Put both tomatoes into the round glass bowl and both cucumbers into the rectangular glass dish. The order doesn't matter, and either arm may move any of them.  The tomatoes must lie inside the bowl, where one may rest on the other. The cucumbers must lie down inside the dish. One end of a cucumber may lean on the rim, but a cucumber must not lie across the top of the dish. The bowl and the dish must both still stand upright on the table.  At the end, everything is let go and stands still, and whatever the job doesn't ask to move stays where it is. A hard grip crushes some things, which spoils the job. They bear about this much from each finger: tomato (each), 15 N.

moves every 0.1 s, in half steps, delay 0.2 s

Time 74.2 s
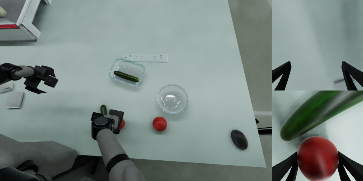C570 R467683268500600499522501598062e493571210 L380658317500600499466499406089e310571283

R544392529
R569398540504502499500
R596426545501506497500
R608452547
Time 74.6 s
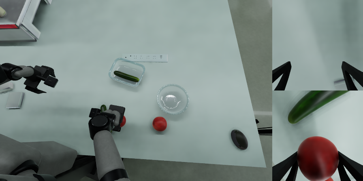C570 R474664273499600499521501598062e490565202 L380658317500600499466499406089e310571283

R610478549500504500500
R602492551501504502500
R599504548497504503500
R600506550497504503500
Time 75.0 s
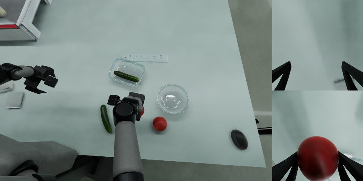C570 R499657284501600501525499597062e490564204 L380658317500600499466499406089e310571283

R602504556
R599506554499502503500
R591508549
R583510545499500503500
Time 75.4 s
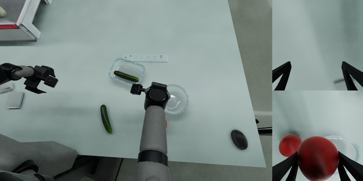C570 R522657294501600501529499596062e495569215 L380658317500600499466499406089e310571283

R556512533
R531514521
R505510509
R498500507
